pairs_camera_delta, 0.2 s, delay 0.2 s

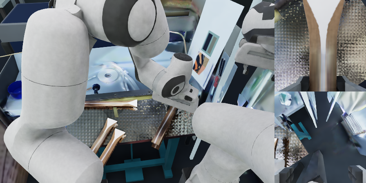R 432 -60 668, 0 71 70, 91 29 -29, 78. L 162 83 875, -1 74 67, 89 31 -33, 32. Camera 744, 0 -72 -70

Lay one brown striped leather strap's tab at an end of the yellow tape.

R: position x=+0 y=+0 z=+0 | L: position x=-18 y=-16 z=+2 rotation rx=+2.1 ry=-16.6 rz=-16.6 grip=-11
